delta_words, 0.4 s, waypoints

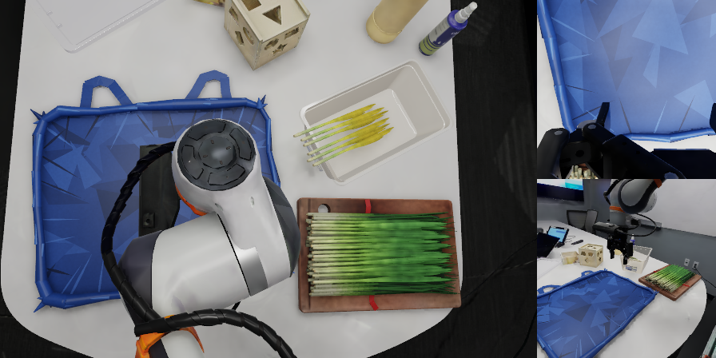R -2 653 74, -1 100 -1, -3 1 100, 89. Camera 853, 15 97 17, 99 -15 0

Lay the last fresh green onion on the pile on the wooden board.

R left 3 down 5 away 2 tipaway 0
